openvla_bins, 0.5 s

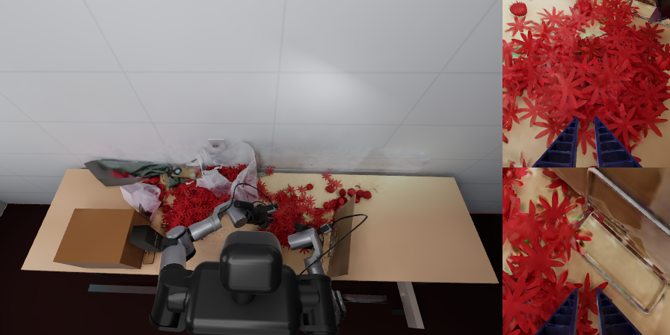R 346 378 1305, 47 20 86, 49 75 -44, 21. L 114 268 1310, 70 21 68, 22 84 -49, 20. Camera 1359, -2 -50 -87

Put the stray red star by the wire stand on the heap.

132 130 135 128 130 136 38 81 136 113 127 122 120 72
